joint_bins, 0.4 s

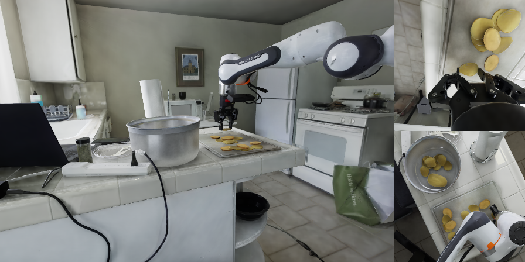R joints -9 54 1 -49 -2 108 5, 797 -130 43, 8 -2 -100, 24 97 0, 58. Camera 219 692 243, 67 -71 -21, -73 -68 -3

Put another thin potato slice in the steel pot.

128 128 128 127 128 128 128 142
